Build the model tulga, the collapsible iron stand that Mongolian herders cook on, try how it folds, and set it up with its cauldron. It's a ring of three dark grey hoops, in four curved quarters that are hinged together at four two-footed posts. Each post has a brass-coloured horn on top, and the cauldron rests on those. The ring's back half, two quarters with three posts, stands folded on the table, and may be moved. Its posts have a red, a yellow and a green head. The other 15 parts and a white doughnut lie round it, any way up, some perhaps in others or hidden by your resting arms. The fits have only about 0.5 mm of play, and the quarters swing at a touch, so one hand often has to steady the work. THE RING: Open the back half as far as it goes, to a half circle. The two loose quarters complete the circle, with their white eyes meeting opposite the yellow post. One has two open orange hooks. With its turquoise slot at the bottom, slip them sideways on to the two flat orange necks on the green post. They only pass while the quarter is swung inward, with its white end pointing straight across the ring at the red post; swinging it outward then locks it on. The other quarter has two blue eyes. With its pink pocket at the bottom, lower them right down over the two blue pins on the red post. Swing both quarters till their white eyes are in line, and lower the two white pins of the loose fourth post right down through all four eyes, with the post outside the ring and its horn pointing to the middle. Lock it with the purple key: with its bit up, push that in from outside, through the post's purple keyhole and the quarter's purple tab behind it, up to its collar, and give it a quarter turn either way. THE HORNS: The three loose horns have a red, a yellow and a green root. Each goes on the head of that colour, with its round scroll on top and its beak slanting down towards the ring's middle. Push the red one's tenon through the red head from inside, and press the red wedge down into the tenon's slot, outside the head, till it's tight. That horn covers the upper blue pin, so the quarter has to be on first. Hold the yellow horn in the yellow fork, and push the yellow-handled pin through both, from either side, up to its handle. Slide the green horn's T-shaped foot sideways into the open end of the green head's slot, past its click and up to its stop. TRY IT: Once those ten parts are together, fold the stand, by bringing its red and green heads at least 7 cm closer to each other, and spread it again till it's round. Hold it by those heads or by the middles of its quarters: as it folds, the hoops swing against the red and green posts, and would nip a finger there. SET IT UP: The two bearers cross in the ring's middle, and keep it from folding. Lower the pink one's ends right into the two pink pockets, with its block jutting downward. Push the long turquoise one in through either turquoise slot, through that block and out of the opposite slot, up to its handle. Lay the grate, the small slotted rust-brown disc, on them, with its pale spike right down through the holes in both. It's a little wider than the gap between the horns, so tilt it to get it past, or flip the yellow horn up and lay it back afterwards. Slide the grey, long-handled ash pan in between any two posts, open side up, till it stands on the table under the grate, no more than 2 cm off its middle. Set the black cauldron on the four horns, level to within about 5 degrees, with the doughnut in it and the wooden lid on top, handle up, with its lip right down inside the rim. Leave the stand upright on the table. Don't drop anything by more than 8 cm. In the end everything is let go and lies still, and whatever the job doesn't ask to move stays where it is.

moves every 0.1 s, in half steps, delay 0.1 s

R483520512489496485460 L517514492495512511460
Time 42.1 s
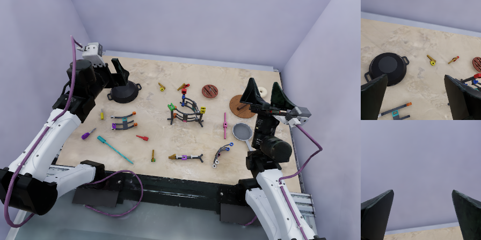C562 R568610344511438578595530510087 L440643380517528594597478489088

R468540525477490470460 L535528485488526521460
R445566539463482451461 L562542474483546534460
R428582547454474436488 L585550466478562542484
R416590552451464426492 L605546462480576546489
R412590552450458420500 L615534459484586546500
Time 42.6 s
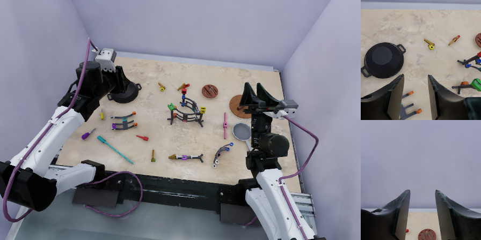C562 R560622350491455589598510516037 L450653376532544584595491469035

R408588551455448422500 L619530459488592543500
R406588547457440424500 L620534457490596541500
R404588543459432431500 L620536455491600535500
R405588541462426437500 L622538450493602531500
R401590539465420447500 L622538448494604523500
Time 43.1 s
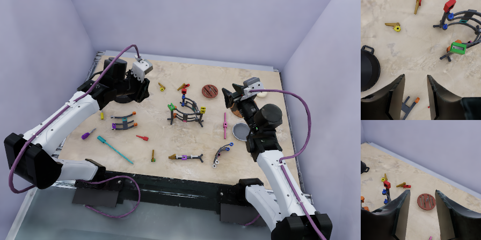C562 R546640362454494589588483545037 L470663370555562556569504428035

R401582535470414455500 L626536446496606518500
R401578535473410468500 L626536446495606511500
R401576533472408479500 L626534446495604507500
R403570533475412494500 L616530449494594499500
R402564531476414504500 L606526452491586495500
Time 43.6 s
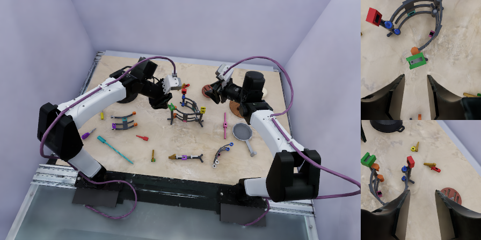C562 R529661376420530552550485586037 L495676362567573509511503401035

R410554524481426512500 L587516460493568493500
R420542522484434518500 L571506469493554491500
R437524516490450519500 L546492476495534490500
R449508517494462519500 L526482481497520492500
R466492503499474514500 L515478485497512492500
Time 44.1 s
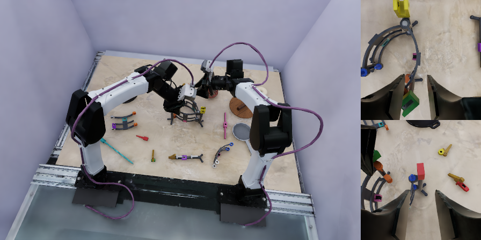C562 R517676386407531520520500598037 L506682359567573488483499401035

R475478492501482512500 L513476487497510492500
R481472486503486510500 L513476489497508492500
R483470488505488510500 L513476489497508492500
R483470490505488508500 L511480491499506494500
R485472489505490508500 L507490491498506496500
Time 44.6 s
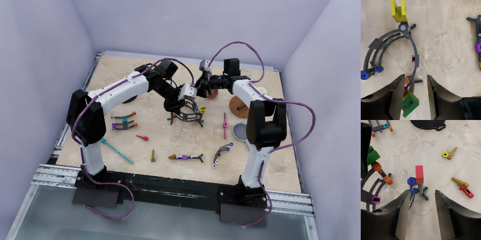C562 R516677386405529516517502599037 L508679358569571486481500402035

R487474491505490506500 L503498492
R491482493502494504500
R498488496
R500494500 L500504502
L500502504
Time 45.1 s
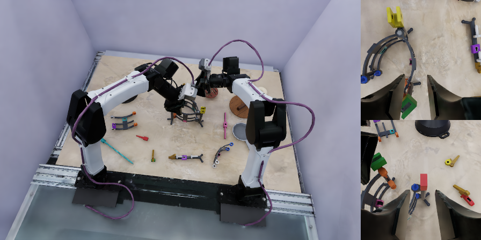C562 R514674385404526512512500599037 L508678357569570484479499402035

L500502504
hold
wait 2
R484510505 L502502504502498502500
R469524511 L507502507
R457532512 L515518507
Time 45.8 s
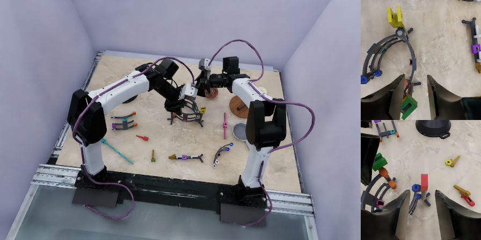C562 R513673385404525511511499599037 L508679357569570484479499402035

R455542514 L518532504
R465554515494506499500 L518540502
R483554516492508499500 L512534503504496502500
R495548513492508497500 L506538503502494502500
R503542510492508497500 L504540504500492504500
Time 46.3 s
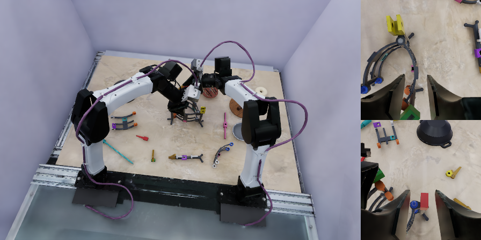C562 R505674386403523510509496600037 L512681357570570483477500403035

R505540506492508497500 L504540504500492504500
R505540506492508497500 L504540502500494504500
R504540504490508497500 L504540500500494504500
R504536504489506495500 L502540502501494506500
R504526504494504497500 L502538502501494506500
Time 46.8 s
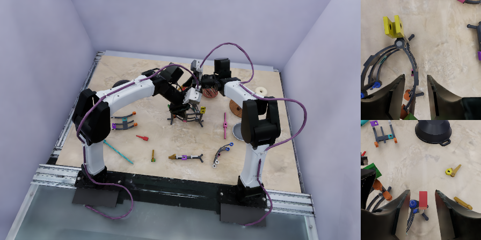C562 R506678386404524511511499599037 L514685357570569484477501403035

R502512502 L500534502499494506500
L496530502498494504500
L494526503498492504500
R500496498 L492522501498492504500
R500496498 L492522501498494504500
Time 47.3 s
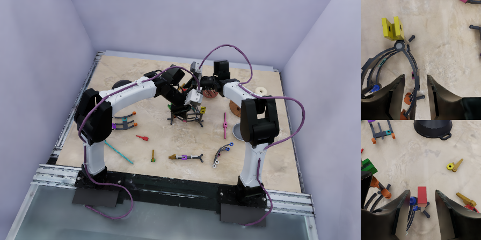C562 R506680387404525512512500599037 L515686357570570484477501403035

R500496498 L492520501498494504500
R500496498 L492516501500494504500
R500494498 L494508503
R500494500 L498502504
R500494500 L500494504
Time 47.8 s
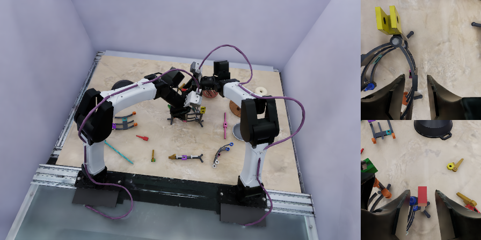C562 R506680387404526512512501599037 L513690357569571485480499402035

R500494500 L502492502
R500494500 L500492500
R500494500 L500492500
R500494500 L500494498
R500494500 L500494500
R500494500 L500494500
R500494500 L500494498
R500494500 L500494498
R500494500500500500462 L500494500500502500466
R500494500500500500462 L500494500500502500466
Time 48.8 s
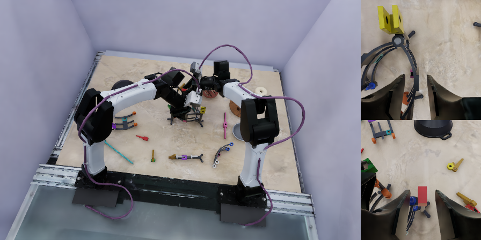C562 R506680387404526512512501599024 L513690357569571486480500402023

R500496500500500500476 L500494500500502500478
R500496498500500500489 L501494506502500500493
R500496498498500500489 L501494506502500500493
R500496498498500500489 L501494506502500500493
R500496498 L500494504
L500494504
L502494504
L502494504
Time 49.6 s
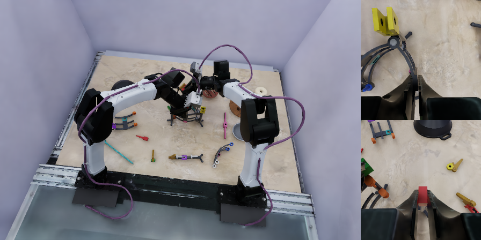C562 R506680387404526512512500599012 L513690356568571485480498402008

R500496500 L502494504
R502496500 L503494506
R502496502 L503496508
R502496502 L505496508
R500496502 L505496508
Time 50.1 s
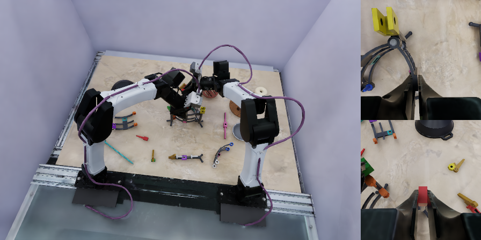C562 R506680386404526511512501599012 L513690356568572484479498402008

R500496502 L505496508
L505498508
L505498508
L505498508
R520488494502510500490 L515488489504492496493
R541478486504520500490 L525478472506484495493
R564480474502534500490 L538480452506474495493
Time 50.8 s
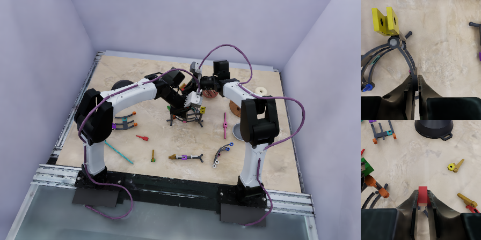C562 R507679386404526514514499599012 L514689355567572485480498402008

R579484468498542502490 L547480439503464494493
R584492472498546504490 L547486439501456494493
R583500480498548504490 L545492446502452496493
R560504492498536504490 L529498469502460496493
R554504495498534504490 L526498475502462496493
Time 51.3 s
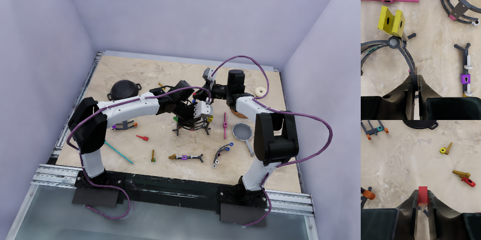C562 R522677377410526535536499593012 L523687341568573497496499400008

R546504498498530504490 L520498480501464494493
R547506492498530504490 L524498474501468494493
R539504490500524504490 L520496480503472494493
R532504495500522504490 L515498487503474494493
R526508498500518504490 L511502493503478494493
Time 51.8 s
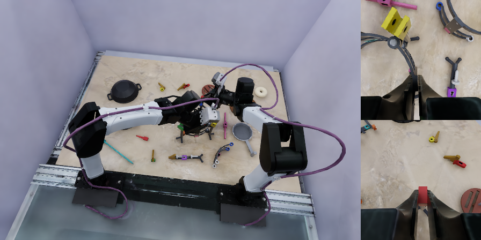C562 R529677375416526548549499587012 L527688336568573505508500400008

R522512498500516504490 L507506493503480494493
R520512496500514504490 L507506493503482492493
R520510496500514502490 L509504493503482492493
R520510496500514502490 L509504493503482492493
R520508496502512504490 L510502495503484494493
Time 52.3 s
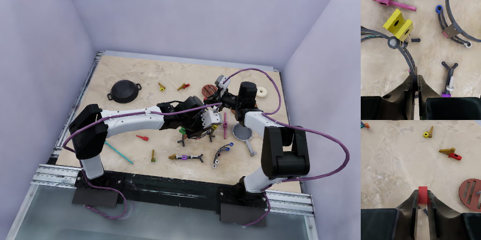C562 R532679374419527553555500584012 L529689334567573509514499401008

R514506499502510504490 L506502499503486494493
R508506501502508504490 L502502502503488494493
R509506505500508502490 L503500506503488492493
R507508505500508502490 L503500506503488492493
R507506505500508502490 L503500506503488492493
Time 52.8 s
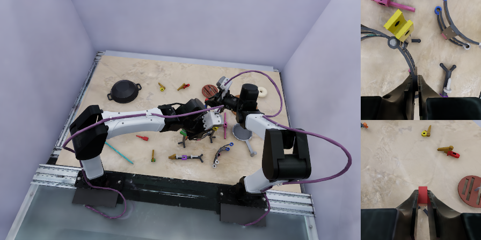C562 R533679373420526554556499583012 L529690333567574510515500401008

R509506505500508502490 L503500506503488492493
R507504505500506502490 L501496506501488494493
R507506505498506502490 L501496506501490494493
R507506505498506502490 L501498506500492496493
R507506505 L501498506500494498493
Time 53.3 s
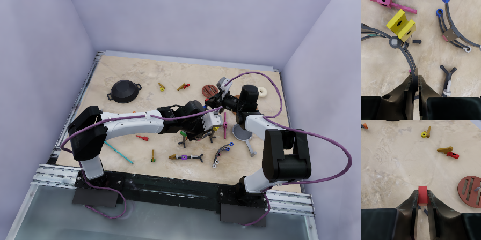C562 R533679372420525555556499583012 L529690333569571514518502402009

R507506505
R507506507
R507506505
R507506505498504500516 L500498502498498500517
R507506505498504500516 L500498502498498500517
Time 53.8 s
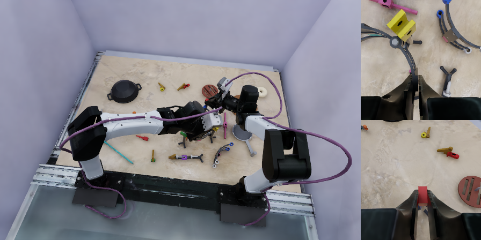C562 R534679373421524556558500582013 L530689333569571515520501402009

R504504504500500498515 L498502500498500502515
R493506495502492498500 L491512487495508509500
R493502485504488496500 L476502480493512511500
R496500480502486496500 L464486477493512513500
R502496476502486496500 L456468476493514513500
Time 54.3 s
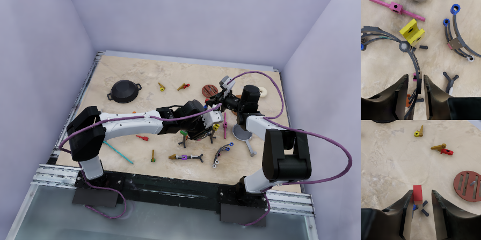C562 R536679374424525560562502579027 L530686336570568521526502403024

R507490471500486498500 L451460472493514515500
R515476462502488498500 L445462473494514519500
R520464456504486498500 L437472472494514525500
R526454451504488498500 L402486485496512541500
R530458451502490498500 L371494500499510552500
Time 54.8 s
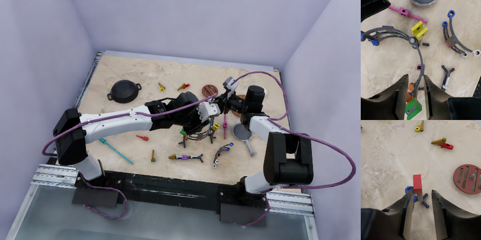C562 R541677371424527559562503578027 L524673336570568523528503404024

R529476445489496495500 L337504517502508562500
R526488439479504494500 L313512523500510568500
R527494425467512487500 L303526524497512571500
R534496414458522482500 L303534524493514571500
R542496408454528476500 L309548522486518570500
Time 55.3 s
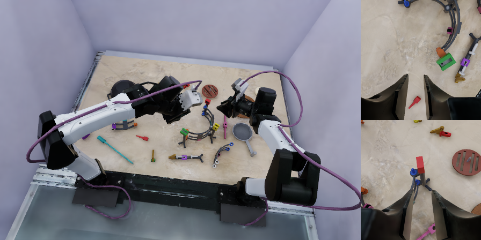C562 R548674362430537561568510572027 L496668347549581532534516408024

R549496401449532473500 L315556519480520566500
R552500393445532467500 L323568517476524561500
R555504384440532463500 L327578514469524557500
R561502374436532458500 L332596510465526554500
R566498365433532454500 L336616503457528552500
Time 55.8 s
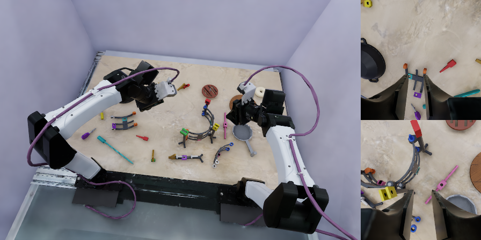C562 R557671349451561562584514553027 L468672360527590534534524409024

R562492368437528452500 L343636497448528547500
R558486372441526451500 L351644496444528541500
R540486392452516460500 L370640488445526533500
R528484411463510469500 L388630482446524525500
R515488440478504482500 L421612471451522517500
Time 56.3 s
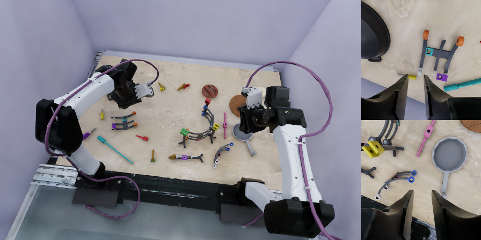C562 R568668333481586547594503533027 L439690369505598521532518407024

R501490464487498491500 L442598463455520510500
R494492476494494497500 L469574453460520504500
R490490483496492500500 L489556447464520501500
R489488485498492500500 L499542444466520499500
R489488485498492502500 L503540443466518499500
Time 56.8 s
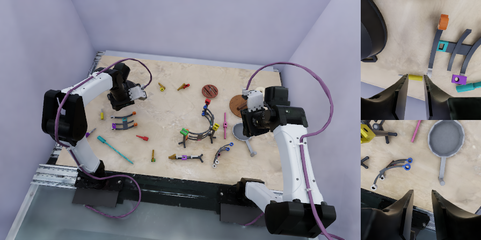C562 R570668329488590541595499530027 L429699373499599514530514406024

R489488487498492502500 L502540440464518499500
R489488487498492502500 L502540440464518499500
R489490489500492502500 L503536442466516499500
R489494491500494502500 L501524448472512499500
R491496493 L500508460480508498500
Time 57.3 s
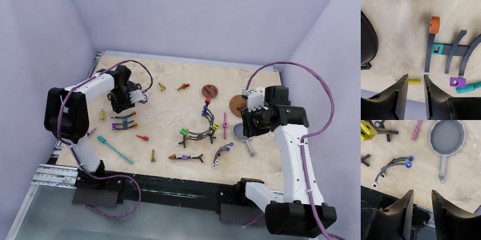C562 R569667328487591541595499531027 L429704369500600505525505403024

R494498497 L499500470486504499500
L500498480492500501500
L499498488
L498498496
hold
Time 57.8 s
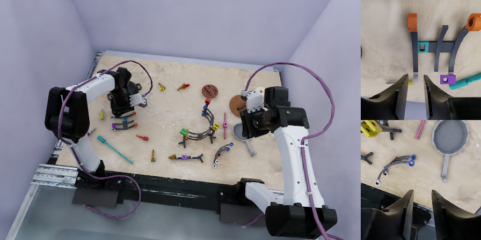C562 R569666327486590540595500532027 L429704366500600499522499403024

hold
hold
hold
hold
hold
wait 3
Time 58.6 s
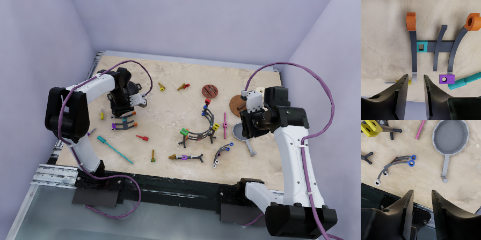C562 R569666327486590540595500532027 L429704365500600499523499403024

hold
L496516504502502500511
L492530505502502500511
L490538505502502500508
L493530511
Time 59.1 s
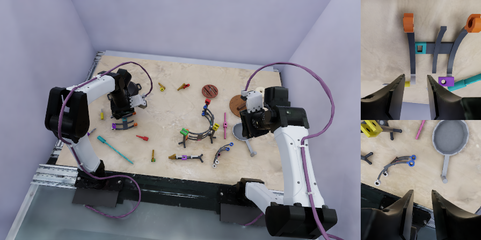C562 R569666327486590540595500532027 L429707364500600498523498403035

L493528513
L491528513
L491530509
L491530507
L491528509
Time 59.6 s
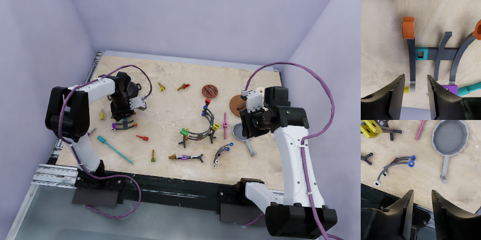C562 R569666328486590541595500532027 L428711365500600500525500403035

L491528507
L491526507
L493520507
L495514509
L497510508
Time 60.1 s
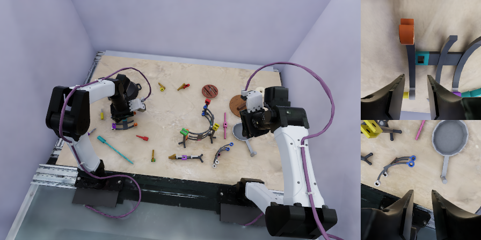C562 R569666328486590541595500532027 L427713364500600500525500403035

L497510508
L497510506
L497510506
L498508504
L498502504
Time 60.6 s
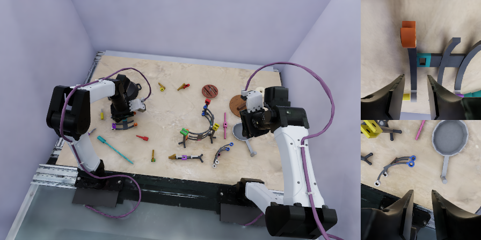C562 R569666328486590541595500532027 L426715365500600499523499403035

L500500504
hold
hold
hold
hold
L500498500500500500466
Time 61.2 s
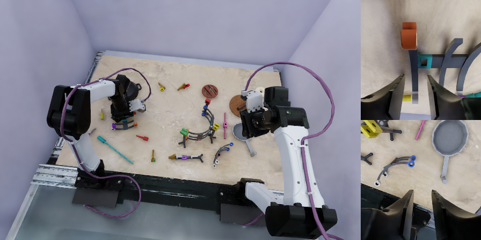C562 R569666328486590541595500532027 L426715365500600500522500402035

L500498502500500500466
L500498502500500500477
L500498500500500500493
L500498500500500500493
L500498500500500500493
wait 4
R502490478491492487500 L501476494496500498492
R504478455484482475500 L503454486494498497492
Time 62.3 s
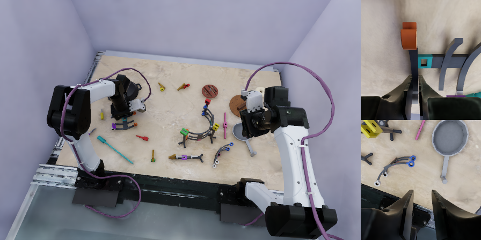C562 R569666327486590541594499533027 L426715365500600500522500402009

R490458441480468462500 L536434479496502482492
R484442435479460452500 L570418475501504470492
R470440441483454445500 L615402463505510449492
R469446445484452441500 L649392458506516437492
R466454457499458444500 L670388448505520427492
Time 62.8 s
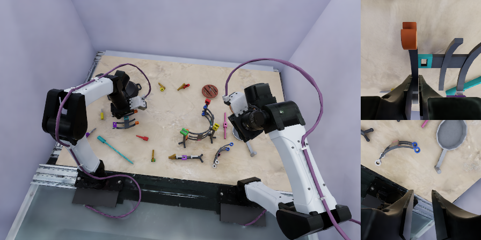C562 R559656320496594534576481562027 L436703362514599500517498402009

R467456467513464447500 L675388443501522426492
R466458477534468455500 L675386441497524424492
R464456485547470463500 L675384441493526422492
R455458492555468465500 L675380439491528423492
R447458495559466466500 L673376436489532423492
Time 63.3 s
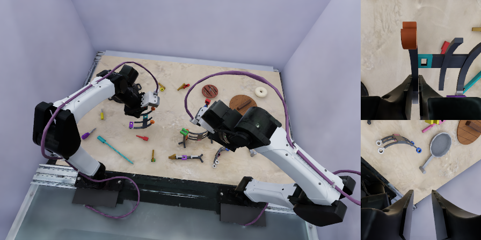C562 R544650313503587550542454578027 L465686354550586496499496400009

R432464498560458458500 L673372434487534423492
R416470504559452448500 L671368434485538423492
R407480511554450433500 L655376439483538429492
R405486517547448423500 L644386446484536435492
R406488523540448414500 L617412459483530449492
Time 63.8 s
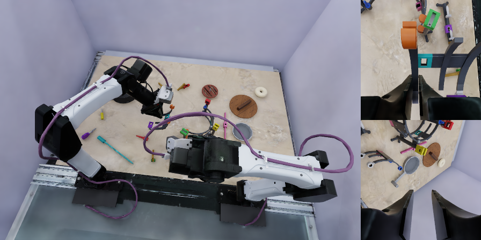C562 R524649309502569572496428569027 L492668344575563478476494403009

R404484527534446410500 L595430465486526459492
R404486527526444409500 L562448476491518471492
R406490529521442408500 L541458482494512478492
R412494530518446416500 L525466486496506482492
R415498532517450426500 L523468488497506484492
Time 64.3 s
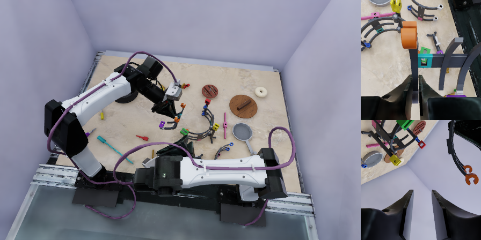C562 R506653312509558581440438551027 L501664342578554469467493406009

R432498528517462448500 L521470488497506484492
R450498525519472466500 L521470488497506486492
R472492519516484480500 L521470488497506486492
R487490515515490485500 L519474490497506486492
R497492512513496485500 L515480493497504490492
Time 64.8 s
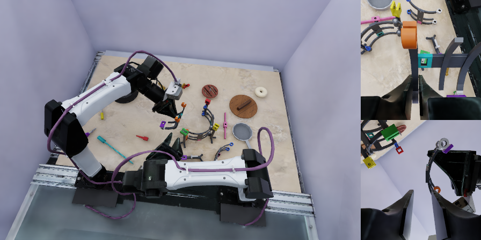C562 R497654314504553585423448537027 L503661341580550467466493406009

R503494512511498485500 L508488495499502494492
R505496512511498487500 L504494500
R505494512509498487500
R505496510509500489500
R505498508505500491500
